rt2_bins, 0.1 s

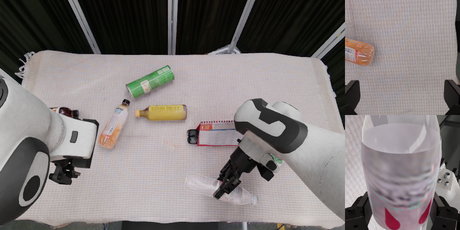R 290 -137 126, -67 50 -54, -55 14 82, 55. L 331 249 313, -1 2 -100, -100 0 1, 85. Camera 243 13 867, 36 2 -93, 8 -100 1

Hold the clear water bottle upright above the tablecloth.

0 129 126 130 126 138 118 210 128 128 128 128 128 128 0
